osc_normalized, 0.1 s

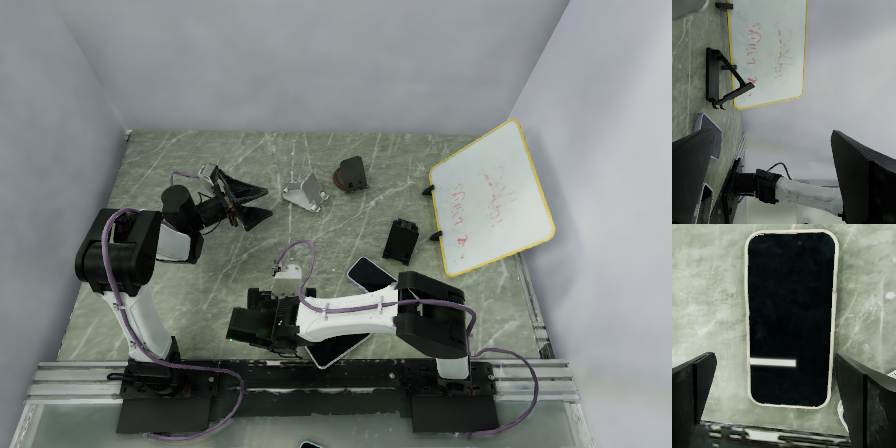R 130 71 54, 65 10 -75, 4 -99 -10, 87. L 373 118 159, 52 -86 0, 0 1 100, 87. Camera -172 -12 954, 52 -4 -85, -1 -100 4

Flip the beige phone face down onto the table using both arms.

[-0.002, -0.015, -0.058, -0.038, 0.005, 0.000, -1.00, 0.000, 0.000, 0.000, 0.000, 0.000, 0.000, -1.00]
